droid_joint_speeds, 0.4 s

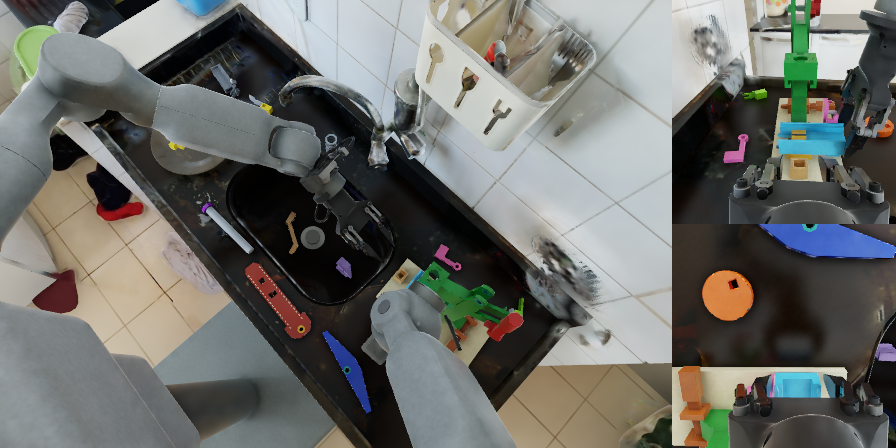R joints 50 57 -117 104 -25 16 -36, 470 -165 197, 21 3 -98, -13 99 0, 61. L joints -18 -56 82 -76 -66 -5 32, 530 -56 258, 10 -87 -49, -99 -12 0, 42. Camera 293 -157 1080, 23 25 -94, 73 -68 0

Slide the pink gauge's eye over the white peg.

[0.27, -0.08, 0.02, 0.18, 0.13, 0.10, -0.12, 0.30, 0.00, 0.00, 0.00, 0.00, 0.00, 0.00, 0.00, 0.53]
